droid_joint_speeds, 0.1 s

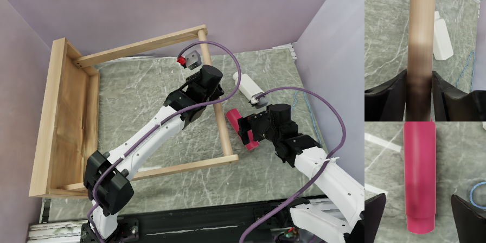R joints 10 73 39 -12 -7 -8, 315 -233 98, 66 24 -71, 34 -94 0, 86. L joints -45 120 109 -25 -19 -57, 431 -98 216, 77 -33 -55, 7 -81 58, 28. Camera 46 33 833, 40 -2 -92, -8 -100 -2

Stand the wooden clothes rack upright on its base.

[0.00, 0.00, 0.00, 0.00, 0.00, 0.00, 0.00, 0.13, -0.14, 0.41, -0.24, 0.29, -0.28, 1.00]
